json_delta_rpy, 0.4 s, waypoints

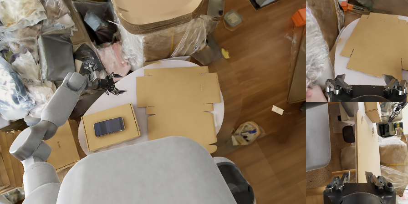R 41 -235 15, 93 12 -35, 36 -6 93, 37. L 533 23 96, 7 -74 -67, -99 -10 2, 88. Camera 103 -52 1196, 25 -6 -97, -21 -98 0

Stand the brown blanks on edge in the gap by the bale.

{"right": {"position": {"x": 43.1, "y": 6.1, "z": -8.7}, "rotation": {"roll": -0.4, "pitch": -0.1, "yaw": -0.4}, "grip": 0.41}}
